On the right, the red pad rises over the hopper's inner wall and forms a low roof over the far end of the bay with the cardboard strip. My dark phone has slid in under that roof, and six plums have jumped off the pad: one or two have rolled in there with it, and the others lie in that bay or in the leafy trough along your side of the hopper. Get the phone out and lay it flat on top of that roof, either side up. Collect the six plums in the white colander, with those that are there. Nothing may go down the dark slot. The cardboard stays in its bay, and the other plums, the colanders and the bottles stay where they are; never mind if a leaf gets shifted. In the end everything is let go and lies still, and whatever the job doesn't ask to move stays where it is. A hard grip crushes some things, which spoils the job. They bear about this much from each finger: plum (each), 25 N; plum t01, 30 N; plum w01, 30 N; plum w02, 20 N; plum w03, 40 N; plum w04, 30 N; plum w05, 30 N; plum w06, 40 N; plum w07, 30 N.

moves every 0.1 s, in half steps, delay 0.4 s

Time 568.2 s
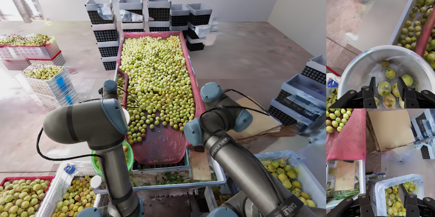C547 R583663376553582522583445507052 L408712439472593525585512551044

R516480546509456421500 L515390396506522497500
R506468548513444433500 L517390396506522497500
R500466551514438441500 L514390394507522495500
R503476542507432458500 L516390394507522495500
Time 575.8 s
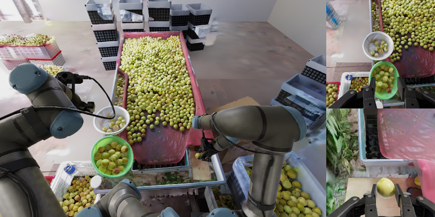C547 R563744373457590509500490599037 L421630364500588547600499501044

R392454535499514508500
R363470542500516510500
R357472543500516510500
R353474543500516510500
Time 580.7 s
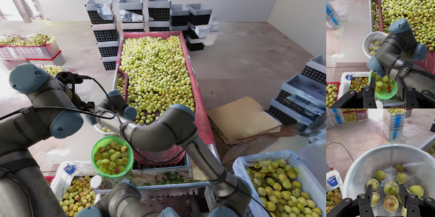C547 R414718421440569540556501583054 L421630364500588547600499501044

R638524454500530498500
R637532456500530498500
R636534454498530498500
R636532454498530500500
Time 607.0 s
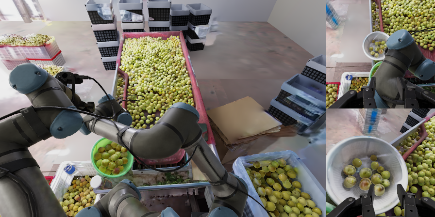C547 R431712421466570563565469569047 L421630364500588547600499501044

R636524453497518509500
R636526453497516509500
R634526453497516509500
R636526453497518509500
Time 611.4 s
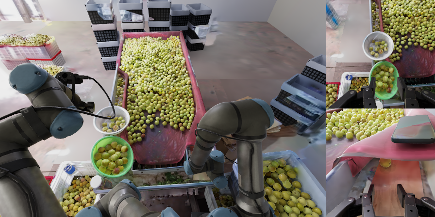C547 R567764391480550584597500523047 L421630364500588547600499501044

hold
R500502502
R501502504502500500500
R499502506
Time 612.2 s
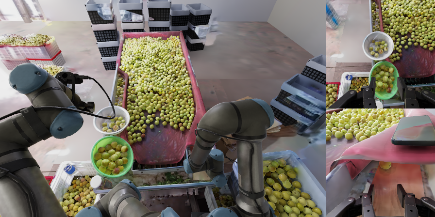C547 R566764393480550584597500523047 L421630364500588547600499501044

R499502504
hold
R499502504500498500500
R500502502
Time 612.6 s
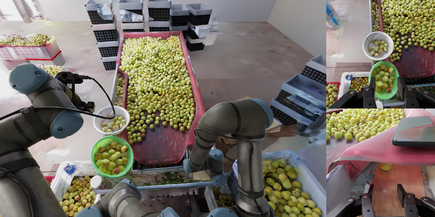C547 R566764394480549585597500523047 L421630364500588547600499501044

R501502504
R501502504
R499502506502500500500
R499502504
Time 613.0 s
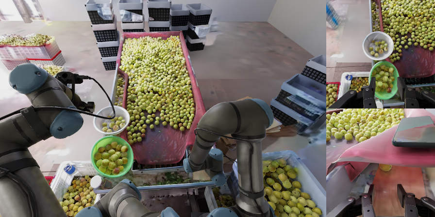C547 R566764394480549585597500524047 L421630364500588547600499501044

R499502504
R499502504
R499502504
R498502502
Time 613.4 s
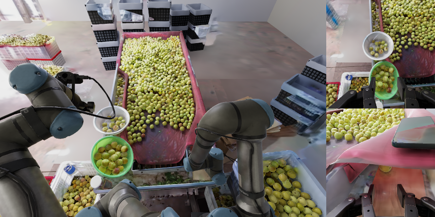C547 R566764395479549585597500524047 L421630364500588547600499501044

R498502502
R499504504502498500500
R499504504
R501502504
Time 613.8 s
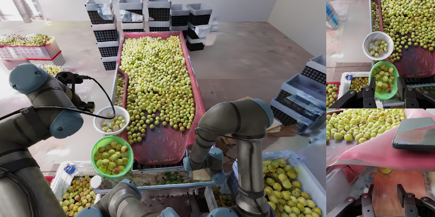C547 R566764396480548585597499524047 L421630364500588547600499501044

R499502504
R499502506
R499502506
hold
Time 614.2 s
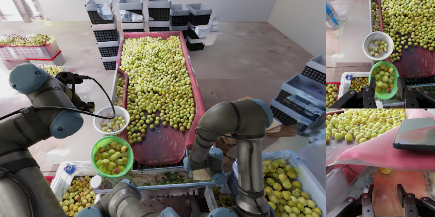C547 R566765397479548585597499525047 L421630364500588547600499501044

R500502502
R498502502
R499502504502498498500
R499502504
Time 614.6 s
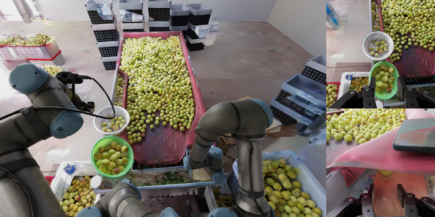C547 R565765398479548585597499525047 L421630364500588547600499501044

R499502506
R499502506
R501502504
R501502504
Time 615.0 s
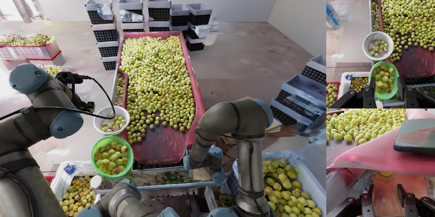C547 R565765399479547585597498525047 L421630364500588547600499501044

hold
R499502504
R498504502502500500500
R499504504
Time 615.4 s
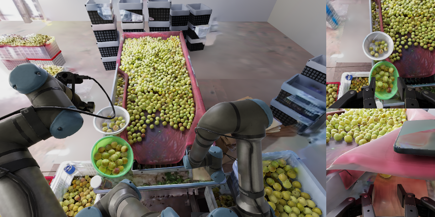C547 R565765400479547586597498525047 L421630364500588547600499501044

R499504504
R499502504
R499502504500498500500
R499502504
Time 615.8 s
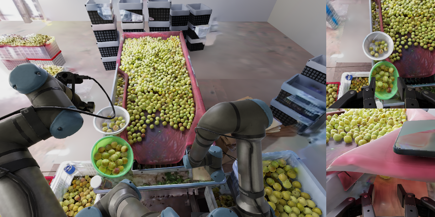C547 R565765401479546586597498525047 L421630364500588547600499501044

R501502504
R501502504502500500500
R501502504
R499502504
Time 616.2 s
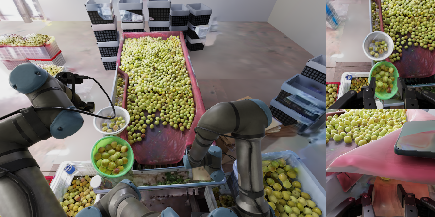C547 R565765402478546586597497526047 L421630364500588547600499501044

R498504502500500502500
R499504504502498502500
R497502505
R499502504
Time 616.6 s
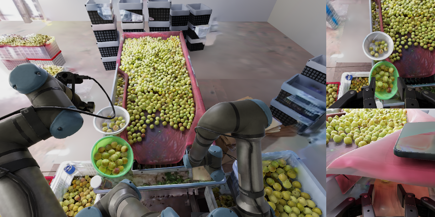C547 R565765403478545587596497526047 L421630364500588547600499501044

R499502504502500500500
R499502506
R499502506
R499502504502500502500
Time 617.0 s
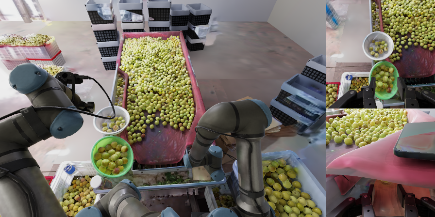C547 R565765404477544587596498527047 L421630364500588547600499501044

R499502504
R499502504
R499502504502500500500
R499502504
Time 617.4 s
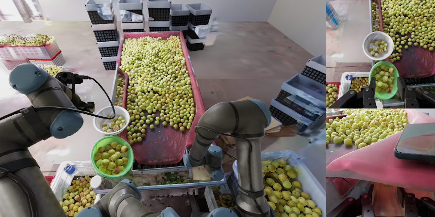C547 R564765405477543587596497527047 L421630364500588547600499501044

R499502504
R498504502502498502500
R499504504
R499502504
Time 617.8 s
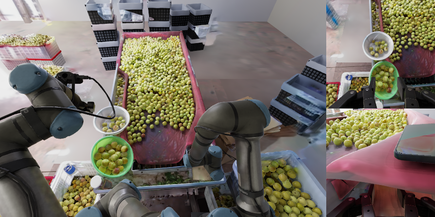C547 R564765406477541588596497527047 L421630364500588547600499501044

R499500504
R499502504502500500500
R497500507
R497502507
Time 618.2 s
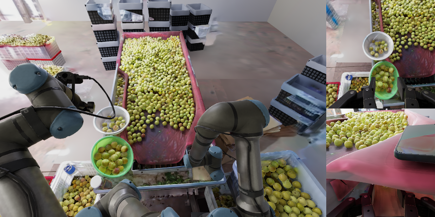C547 R564765407476540588596498528047 L421630364500588547600499501044

hold
R498502502502500502500
R498502502
R499502504
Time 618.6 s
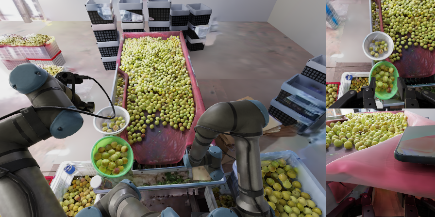C547 R564765408476539589596497528047 L421630364500588547600499501044

R498502502502498500500
R499502504
R498502502
R499504504
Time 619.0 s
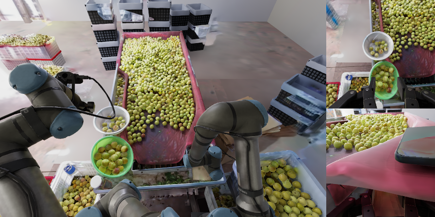C547 R563765408475537589596497528047 L421630364500588547600499501044

R499504504502500502500
R499504504
R499502504
hold
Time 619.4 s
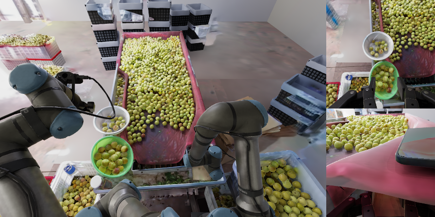C547 R563765409475536590596497528047 L421630364500588547600499501044

R499502504502500502500
R499502504
R499502504
R498502502502500500500
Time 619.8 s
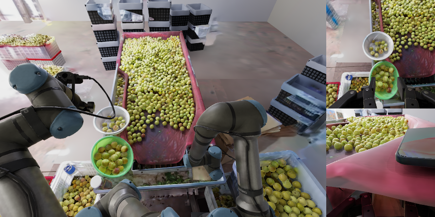C547 R563765410474535590596497528047 L421630364500588547600499501044

R498502502
R499502504504498501500
R499502504
hold
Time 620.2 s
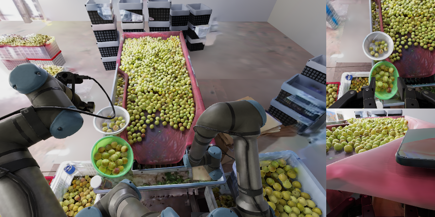C547 R563765411474534590596498528047 L421630364500588547600499501044

R498502502
R498502502502500500500
R499502504
R499502504504500501500
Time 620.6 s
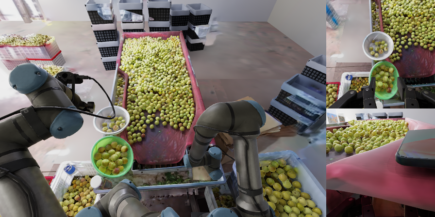C547 R562765412473532591596498529047 L421630364500588547600499501044

R499502504
R498502502
R498502502502500502500
R498502502
hold
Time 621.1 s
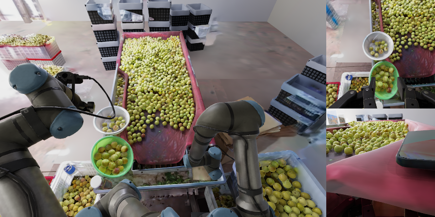C547 R562765413473530592596497529047 L421630364500588547600499501044

hold
hold
hold
R500502498500500500487
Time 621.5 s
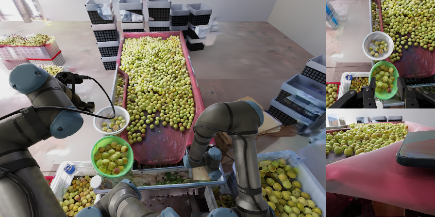C547 R562765413473528592596498529047 L421630364500588547600499501044

R500502498500500500487
R500500500502500500488
hold
hold
hold
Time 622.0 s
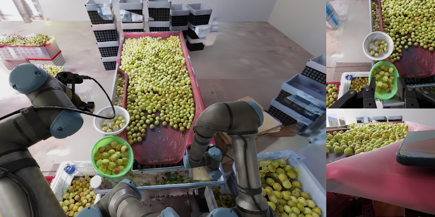C547 R562765413473528592596498529040 L421630364500588547600499501044

hold
R500502500500500500506
R500500500500500500506
R500500500500500500505
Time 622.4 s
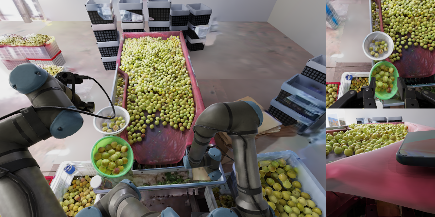C547 R562765413473528592596498529034 L421630364500588547600499501044

hold
hold
hold
R500498500500500500494
R500498500500500500494
